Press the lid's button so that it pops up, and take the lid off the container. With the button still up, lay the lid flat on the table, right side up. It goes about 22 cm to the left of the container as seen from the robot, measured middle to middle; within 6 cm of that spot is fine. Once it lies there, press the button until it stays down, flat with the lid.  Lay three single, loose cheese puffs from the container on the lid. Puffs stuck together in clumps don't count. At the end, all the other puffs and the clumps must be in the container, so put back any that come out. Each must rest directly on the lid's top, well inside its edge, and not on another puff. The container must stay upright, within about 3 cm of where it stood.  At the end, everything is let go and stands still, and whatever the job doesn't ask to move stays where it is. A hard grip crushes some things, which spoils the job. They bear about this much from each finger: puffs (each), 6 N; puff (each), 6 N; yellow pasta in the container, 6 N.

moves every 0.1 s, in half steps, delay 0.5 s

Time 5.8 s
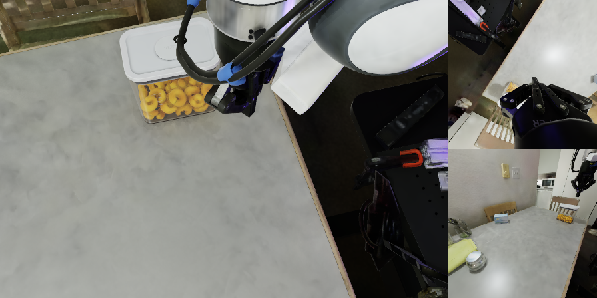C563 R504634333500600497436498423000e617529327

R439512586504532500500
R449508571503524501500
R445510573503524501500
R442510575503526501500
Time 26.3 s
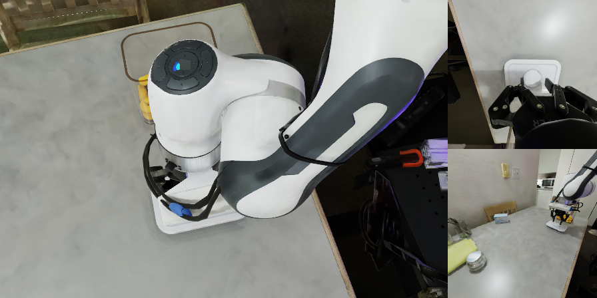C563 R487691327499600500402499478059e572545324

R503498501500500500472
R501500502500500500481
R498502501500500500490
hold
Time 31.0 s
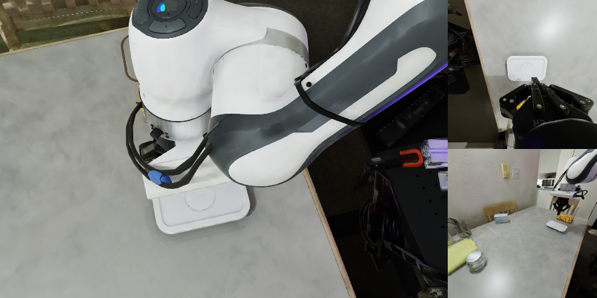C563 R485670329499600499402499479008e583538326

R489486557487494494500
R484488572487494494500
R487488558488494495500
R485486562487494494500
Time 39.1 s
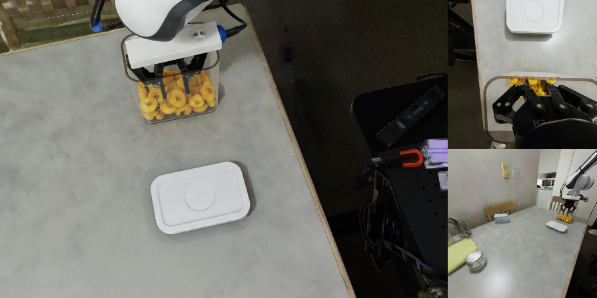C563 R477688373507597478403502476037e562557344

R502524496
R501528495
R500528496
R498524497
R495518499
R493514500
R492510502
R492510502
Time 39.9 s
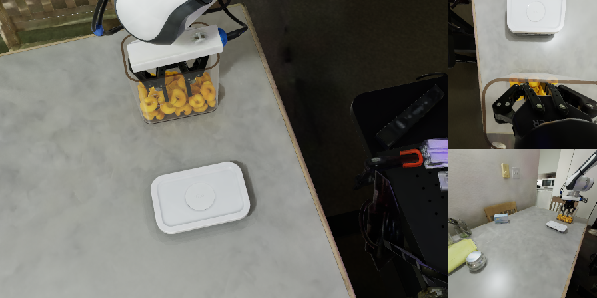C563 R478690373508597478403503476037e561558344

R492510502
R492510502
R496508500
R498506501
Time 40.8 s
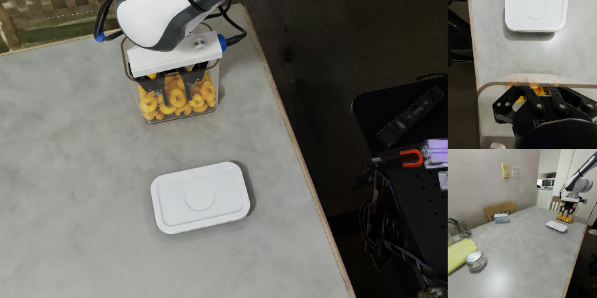C563 R477692372507597478403502476037e560559344

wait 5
R502498499500500500493
R502498499500502500493
R502498499500500500495
hold
R502496499
R502496499
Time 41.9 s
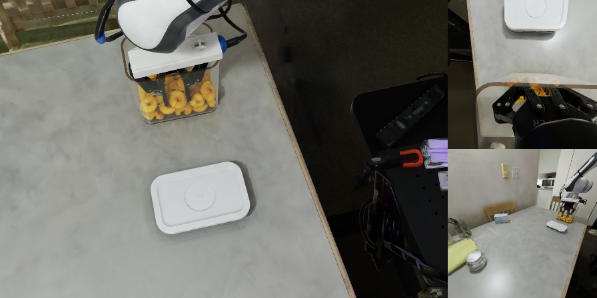C563 R477693373507597478403502476036e560559344

hold
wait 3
R505488501
R509476504499500498500
R508460507
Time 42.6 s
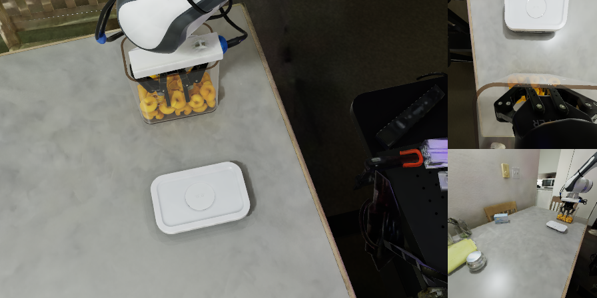C563 R477692372507597478403502476030e560559344

R507450512
R506422518
R503400526
R499380531
R493370536
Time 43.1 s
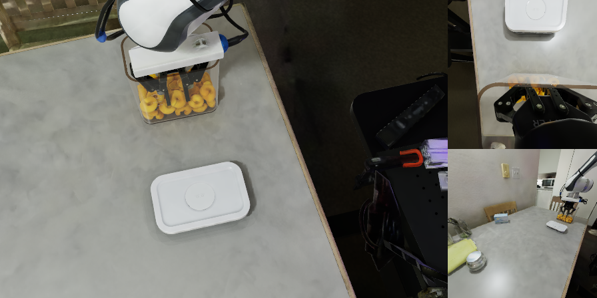C563 R477691372507597478403501476030e561557344

R489368541
R486372543504502495500
R491414536504502495500
R495454528503504494500
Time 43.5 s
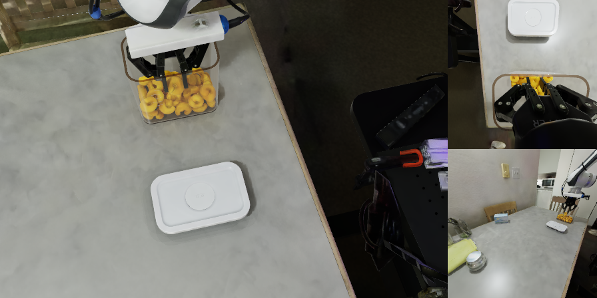C563 R477680374505597477403500477030e565553343

R502488520502502492500
R503504517504502491500
R503506517504502491500
R501506518502504492500
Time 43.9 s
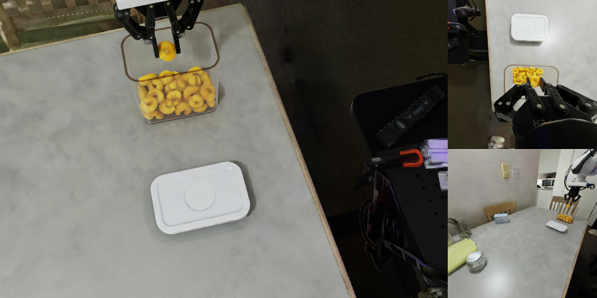C563 R474659378504597477403498475030e570548343

R497506515503504494500
R494506513
R494504506
R496502500
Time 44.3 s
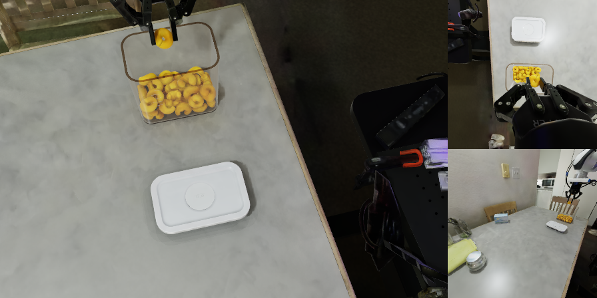C563 R475656379505597477403499475030e571548343

R496500498
hold
hold
hold
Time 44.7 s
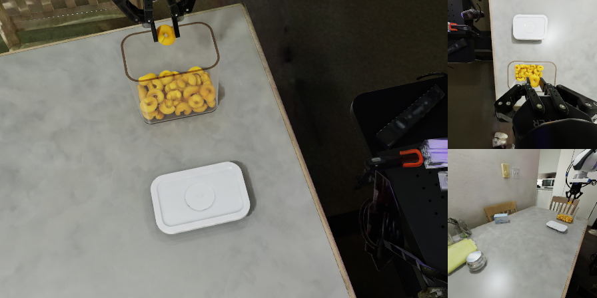C563 R475657381507597479403502477030e570548343

hold
hold
hold
hold
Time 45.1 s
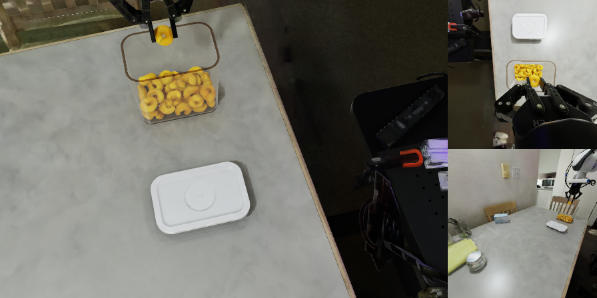C563 R474657381507597479403502477030e570549343

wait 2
R514484476501500502500
R526468453505500501500
R528468452505500501500
R537472432509500504500
R543484422510500506500
R550494411511500507500
R542498429508500507500
R547498429510502506500
R548498428511502507500
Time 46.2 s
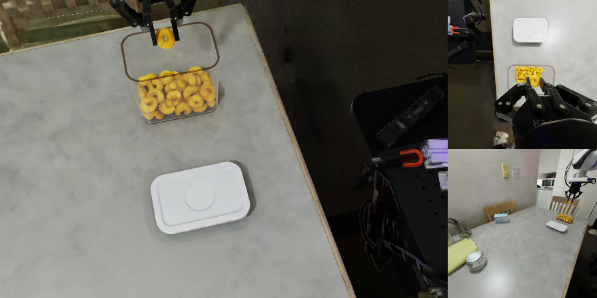C563 R476654377508598480403503476030e572546342

R551500417511502507500
R543498434508502507500
R543498431509502508500
R545496430509502508500
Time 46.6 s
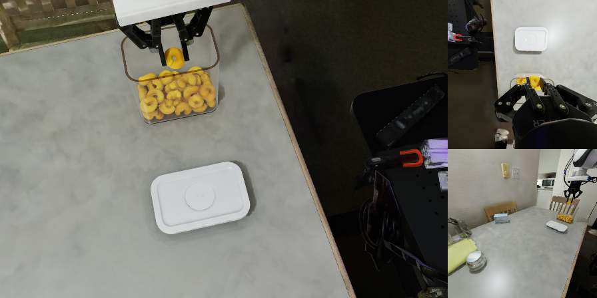C563 R480653366507598484403503476030e579541337

R549498421511502507500
R541498435508500507500
R542502432509500508500
R542508432509502508500
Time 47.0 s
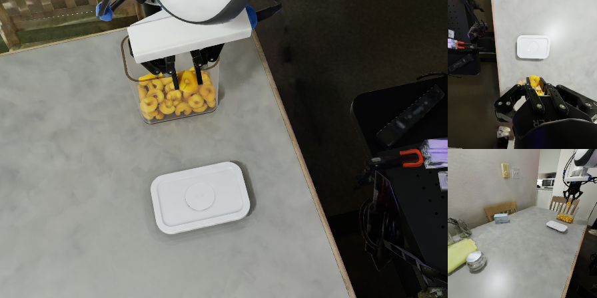C563 R485653355506599488403503476030e586537333

R545514423510502510500
R537512440508502509500
R535530445507500508500
R530548452504502507500
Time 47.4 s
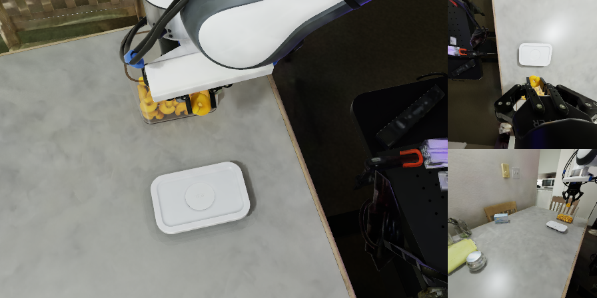C563 R490653345505600493403503476030e592534330

R530566452504502507500
R525582463503502505500
R515594475
R506604487
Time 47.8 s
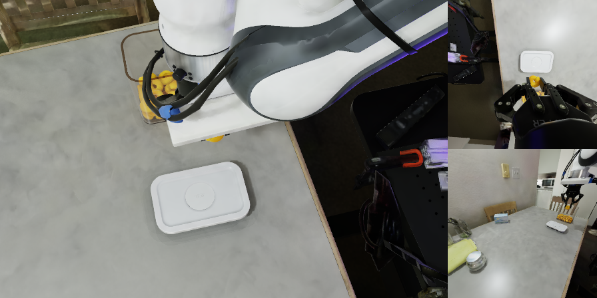C563 R496656334503600498403503476030e597532327

R499582494
R495580496
R494574497
R494572497
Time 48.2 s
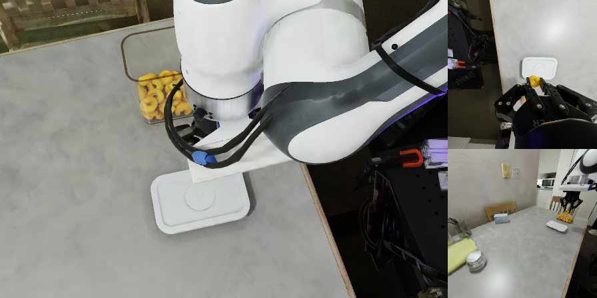C563 R499664328502600499403502476030e597532326

R494568497
R495560496
R494544494
R493536495
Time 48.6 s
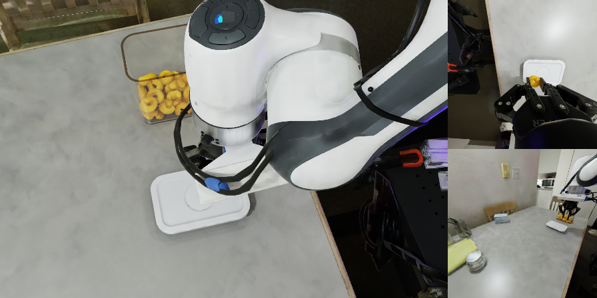C563 R501676328502600500403502476030e590535326

R493530495
R493528495
R493528495
R493528495
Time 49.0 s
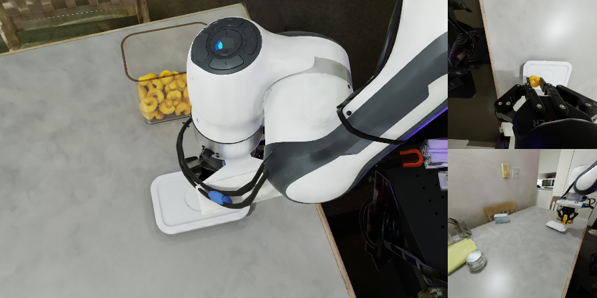C563 R501684328502600500403502476030e584537326

R491528496
R491524496
R491518496
R491512496
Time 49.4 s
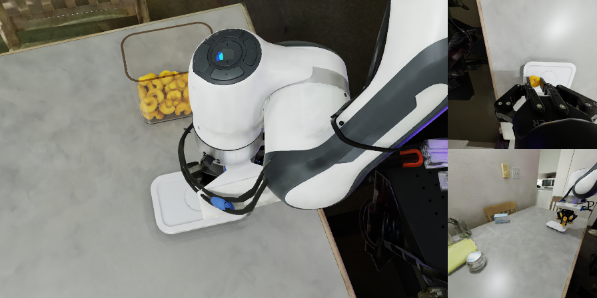C563 R501688328502600501403502476030e581539325

R489508497
R489508497
R492508498
R495506499
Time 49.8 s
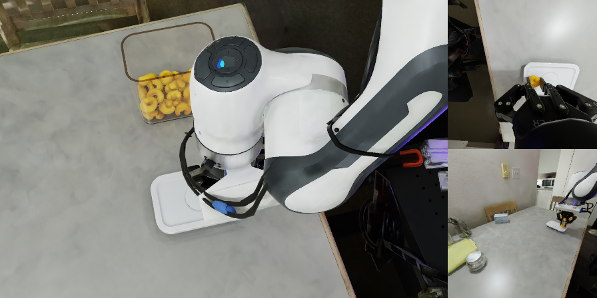C563 R501691327502600501403502476030e579540325

R497504502
R499500505
R499500505
R500498504
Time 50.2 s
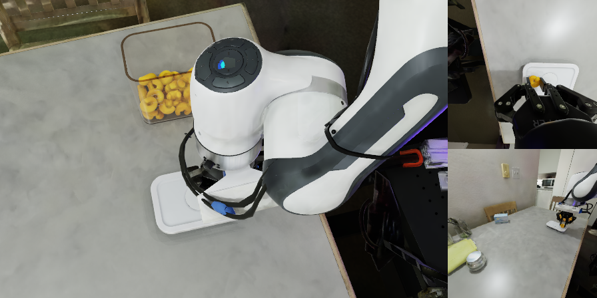C563 R500691327501600500403501477030e578540325

hold
hold
hold
hold
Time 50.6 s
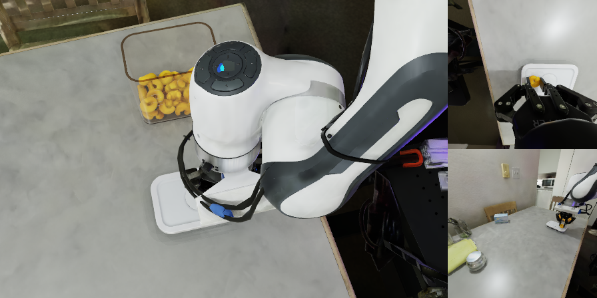C563 R500692327501600500403500477030e577541325

R502498499500500500510
R502498499500500500510
R502498499500500500507
hold
hold
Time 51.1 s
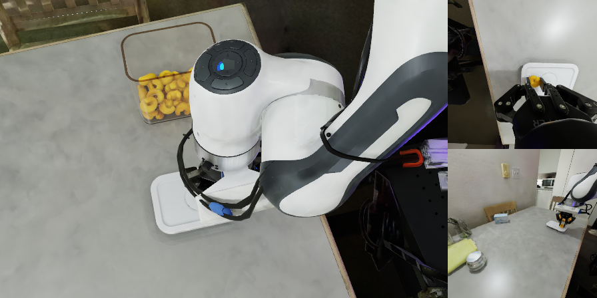C563 R500692327501600500403500477030e577541325

hold
hold
hold
hold
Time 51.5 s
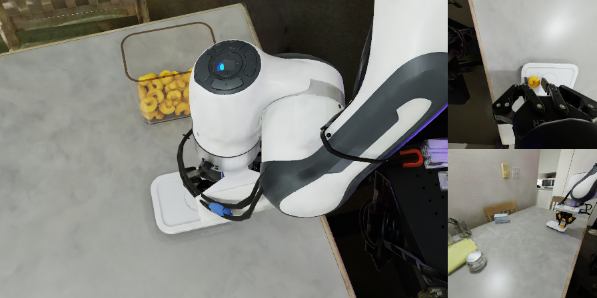C563 R500692327501600500403500477041e578541325

hold
R507472500
R513444499
R514400501
R519366501
R511344515
R504338530
R492370553502492496500
R481404571502484492500
R475436584503476489500
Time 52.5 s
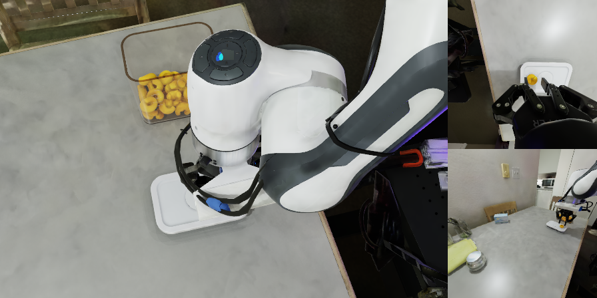C563 R499686327500600499403500477041e582539325

R467468595504474486500
R462488603504474486500
R457504606503474485500
R465512580504482486500
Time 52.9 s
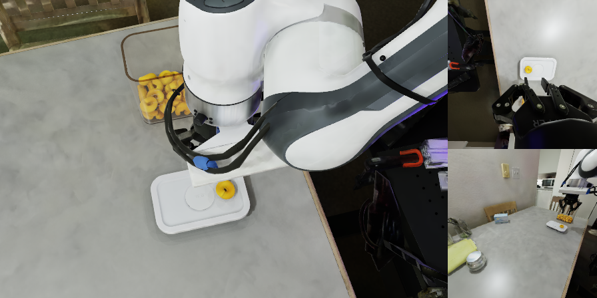C563 R497664330499600498403499476041e596533326

R463516579504482486500
R459514581502480487500
R456512592502478487500
R466510577503484489500
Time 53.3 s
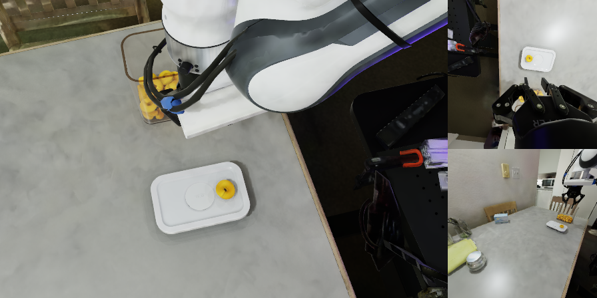C563 R493656343503600498407502463041e595533329

R464512581502484487500
R463512584502482487500
R460510590502480487500
R466510577502484487500
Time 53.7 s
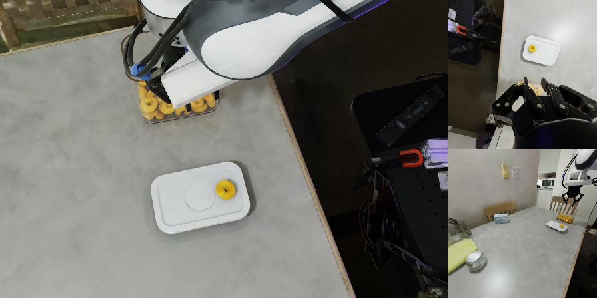C563 R489657351507600498411505455041e588535330

R470512573502486487500
R473512564503486489500
R474510559501488490500
R479510556502490492500
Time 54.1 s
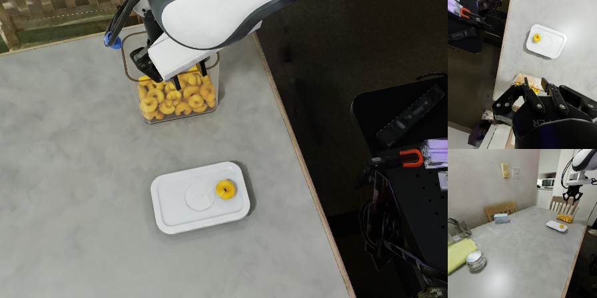C563 R484657362510599499415508448041e582539333

R482508549502492492500
R488508544502492492500
R490508538502492492500
R492508537502494492500
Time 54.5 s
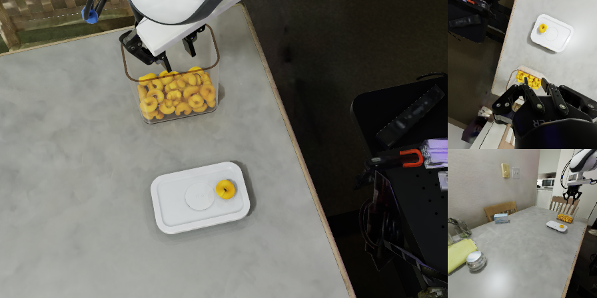C563 R480658370513599499419510442041e576543335

R493508539502494492500
R493508539502494492500
R495508535503496494500
R498506529503498494500
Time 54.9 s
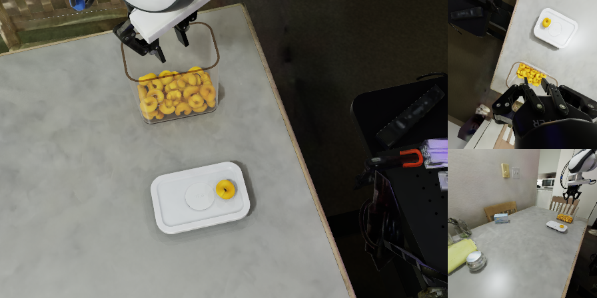C563 R478658375515599500422511438041e572545337

R500506523503498494500
R502506520503498494500
R502506520503500494500
R502506520504500495500
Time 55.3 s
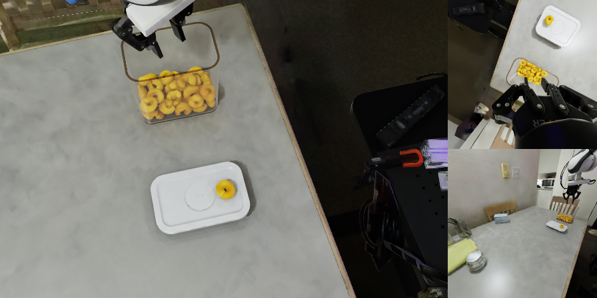C563 R477658377516599500424512436041e570547338

R501506518
R500504512
R499502503
hold
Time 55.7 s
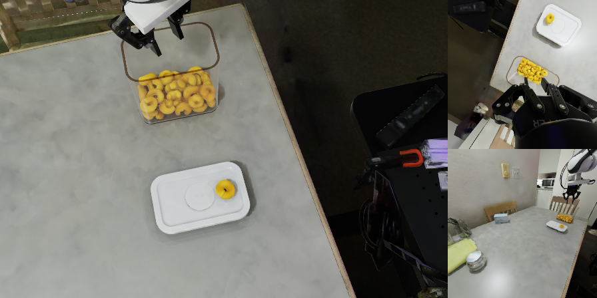C563 R476658378516599500424512436041e570548338

R500498496
R500498496
hold
hold
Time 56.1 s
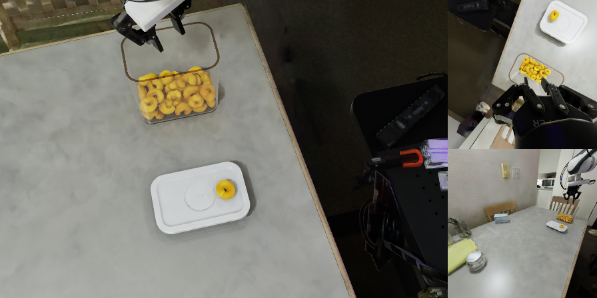C563 R477659381518598502425515436041e569549339

hold
hold
R507528500
R512558500
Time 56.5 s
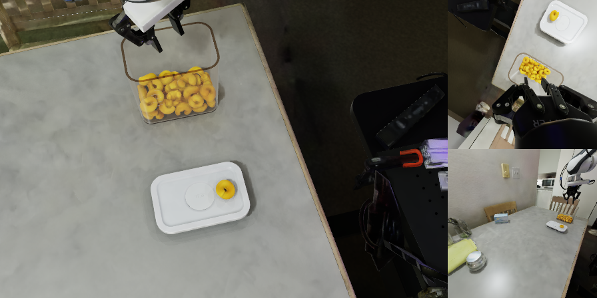C563 R476659380518598501425515436041e568549339

R510558501
R510576501
R508582502
R510584501
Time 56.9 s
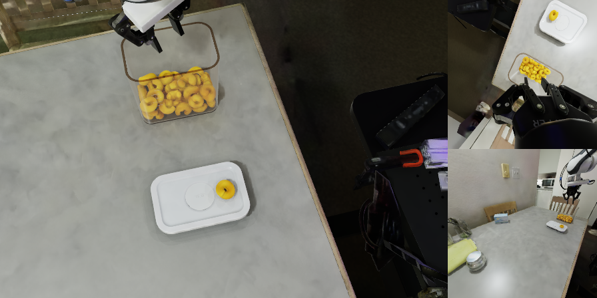C563 R476659380518598501425515436041e568549339

R507566500
R507556500
R506546499
R506542499
